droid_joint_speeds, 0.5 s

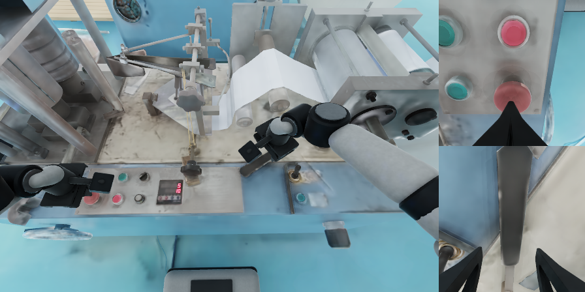R joints -49 36 -52 -76 -30 -6 -75, 526 -193 65, 1 0 -100, 85 52 1, 51. L joints -46 68 -62 -103 -10 24 -61, 411 315 54, 0 1 -100, -100 0 0, 0. Camera 263 -38 561, 50 -1 -87, -2 -100 0

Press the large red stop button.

[0.00, 0.00, 0.00, 0.00, 0.00, 0.00, 0.00, 0.44, 0.03, -0.02, 0.00, 0.03, -0.01, -0.01, 0.02, 1.00]
